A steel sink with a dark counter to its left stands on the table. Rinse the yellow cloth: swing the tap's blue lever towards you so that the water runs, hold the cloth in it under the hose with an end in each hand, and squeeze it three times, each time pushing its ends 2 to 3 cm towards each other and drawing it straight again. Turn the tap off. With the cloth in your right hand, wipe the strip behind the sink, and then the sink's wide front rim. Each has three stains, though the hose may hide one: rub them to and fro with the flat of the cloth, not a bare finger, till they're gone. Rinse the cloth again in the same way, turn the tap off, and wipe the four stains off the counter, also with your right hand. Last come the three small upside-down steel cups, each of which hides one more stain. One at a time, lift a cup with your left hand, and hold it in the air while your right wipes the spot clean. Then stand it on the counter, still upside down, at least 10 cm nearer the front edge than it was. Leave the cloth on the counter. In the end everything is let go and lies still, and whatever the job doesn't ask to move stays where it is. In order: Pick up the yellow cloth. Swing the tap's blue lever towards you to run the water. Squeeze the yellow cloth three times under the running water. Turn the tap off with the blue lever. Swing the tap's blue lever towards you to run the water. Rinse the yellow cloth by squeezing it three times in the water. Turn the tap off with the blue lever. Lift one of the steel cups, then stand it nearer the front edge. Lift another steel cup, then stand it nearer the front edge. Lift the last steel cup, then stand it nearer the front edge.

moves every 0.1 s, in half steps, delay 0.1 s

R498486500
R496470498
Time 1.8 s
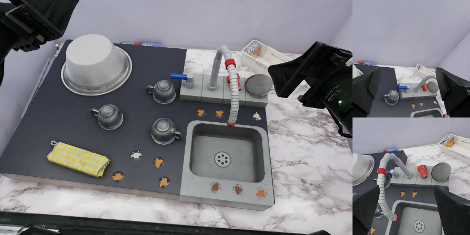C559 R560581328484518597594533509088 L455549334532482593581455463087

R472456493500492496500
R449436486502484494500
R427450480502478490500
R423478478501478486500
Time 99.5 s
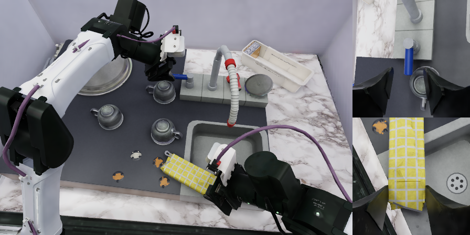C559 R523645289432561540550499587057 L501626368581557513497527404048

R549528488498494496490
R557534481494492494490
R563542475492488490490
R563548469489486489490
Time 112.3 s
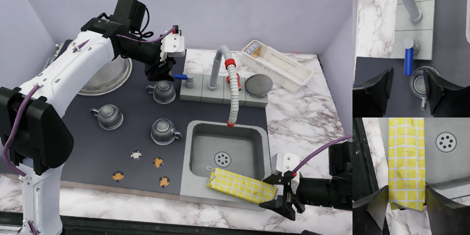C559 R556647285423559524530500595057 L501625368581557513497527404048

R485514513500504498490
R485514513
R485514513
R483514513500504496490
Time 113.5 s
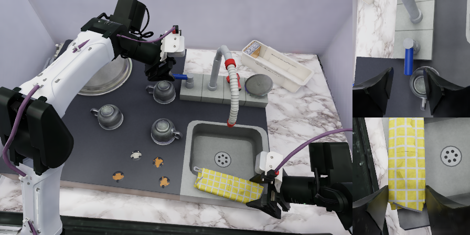C559 R549647285422559523528500596057 L501625368581557513497527404048

R536518502502504496490
R540518500502504494490
R542518496500502490490
R544518494499502488490
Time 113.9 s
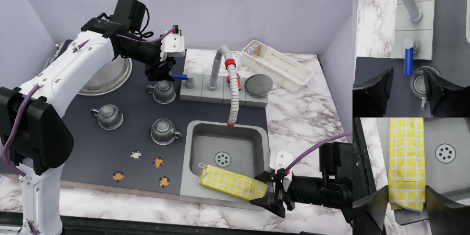C559 R552646286420555527532500595057 L501625368581557513497527404048

R548518494497502486490
R550518492497502484490
R552520491497500484490
R550520490497498484490
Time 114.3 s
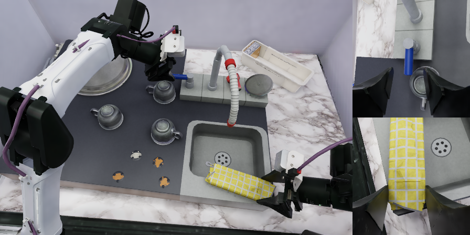C559 R556646287421553529535500594057 L501625368581557513497527404048

R550520490497498482490
R541510488497496482490
R535502488499494480490
R527492489499494482490
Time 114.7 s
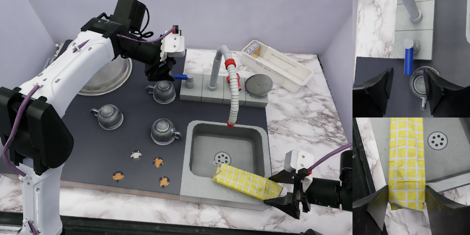C559 R561646286421554530537501593057 L501625368581557513497527404048

R520482493497494484490
R512482497500496490490
R508484502502498492490
R506492502504498494490
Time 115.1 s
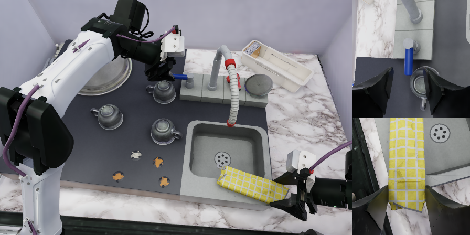C559 R563645285424559527535502594057 L501625368581557513497527404048

R506494504504498494490
R506492506504500496490
R506492508506500496490
R506492508506500496490
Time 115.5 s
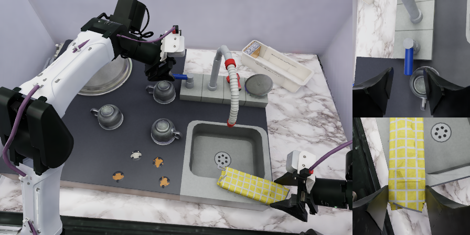C559 R563645284424559527535502594057 L501625368581557513497527404048

R504494506
R502498504
hold
hold
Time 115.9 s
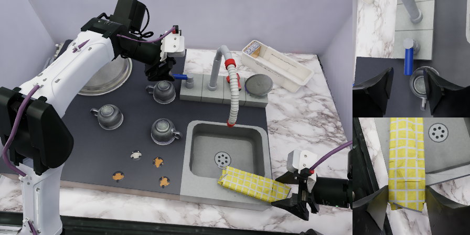C559 R564644285425560528535500594057 L501625368581557513497527404048

R502504502
R502506502
R500514502
R500522500
R498526502
R496530500
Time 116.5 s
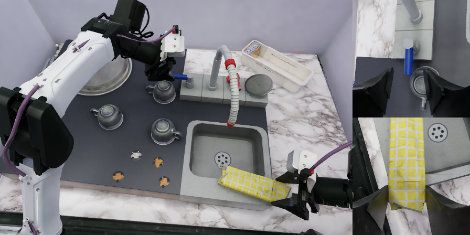C559 R564644285425560528535499594057 L501625368581557513497527404048

R492530498
R488528497
R482522497496500502490
R478520497
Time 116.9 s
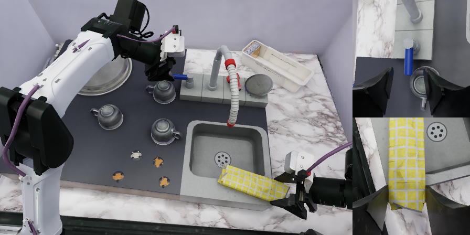C559 R563646286426560529534497594057 L501625368581557513497527404048

R476518497494500504490
R474518499492502504490
R472518499492502504490
R470516499494502504490
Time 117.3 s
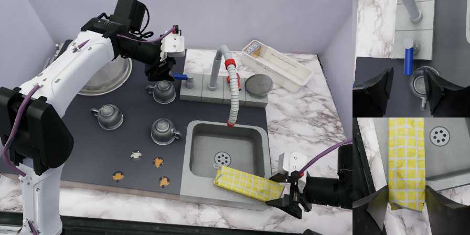C559 R561646286425561527531496595057 L501625368581557513497527404048

R472516501494504504490
R474516501494506504490
R474518503492506504490
R474518505492506502490
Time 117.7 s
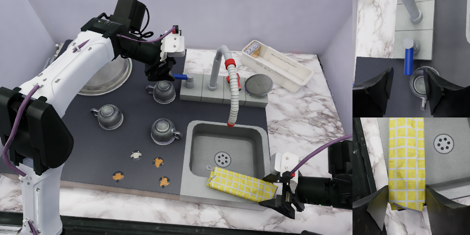C559 R556646285424560525529497596057 L501625368581557513497527404048

R476518505494504502490
R476518507494506502490
R476518507494506502490
R476518509496506502490
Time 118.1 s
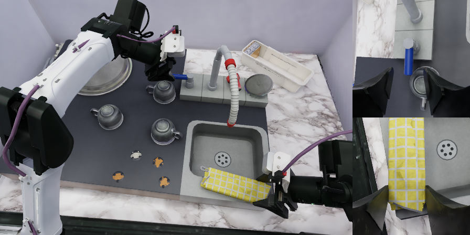C559 R552646285424560524528498596057 L501625368581557513497527404048

R476516509496504502490
R477516511496506502490
R475516511498504500490
R475516511
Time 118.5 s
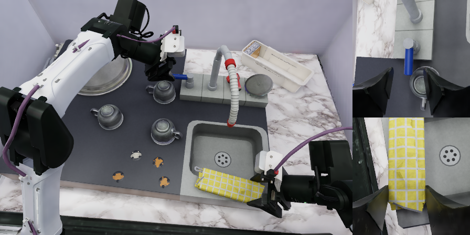C559 R549646285423560522527499596057 L501625368581557513497527404048

R475516513
R475516513498506502490
R473516515
R473514515500504502490
